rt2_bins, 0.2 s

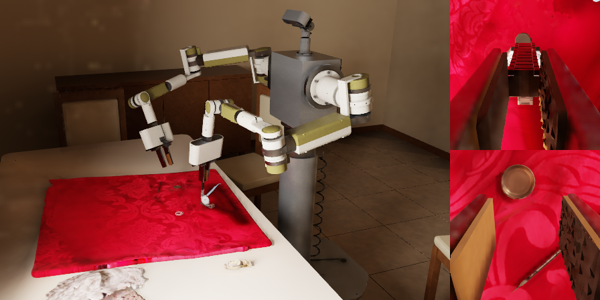R 524 -209 107, -22 36 -91, 86 50 -1, 30. L 431 19 117, 6 -13 -99, -91 -42 0, 14. Camera 943 1678 867, -32 -88 -34, -94 34 0

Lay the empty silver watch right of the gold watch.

0 128 128 128 128 128 128 164 126 131 135 128 128 128 255
